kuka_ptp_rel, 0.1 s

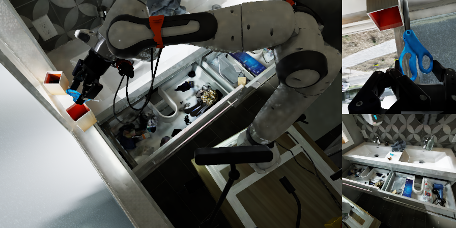R joints 15 2 38 -107 52 135 -66, 346 611 346, -14 78 -61, -99 -6 15, 62. Camera -138 545 972, 39 -23 -89, -50 -87 1

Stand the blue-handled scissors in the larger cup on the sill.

PTP_REL {A1 -0.03, A2 1.59, A3 -0.05, A4 0.37, A5 5.16, A6 0.22, A7 -5.11}
GRIP(22.7)
